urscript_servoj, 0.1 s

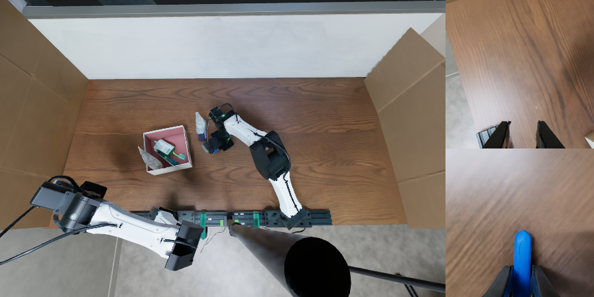R joints 36 136 104 -59 -18 -92, 331 49 14, -20 23 -95, 80 61 -2, 10. L joints 69 54 65 -66 0 0, 79 470 267, 19 53 -83, 94 -33 0, 19. Camera 28 31 907, 32 0 -95, -1 -100 0
servoj([0.6268, 2.3743, 1.8134, -1.0307, -0.3087, -1.6044]) # right
rq_move(227) # right
servoj([1.2088, 0.9448, 1.1373, -1.1563, 0.0061, -0.0032]) # left
rq_move(202) # left

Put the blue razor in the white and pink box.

servoj([0.6321, 2.3508, 1.8408, -1.0604, -0.3054, -1.5893]) # right
rq_move(255) # right
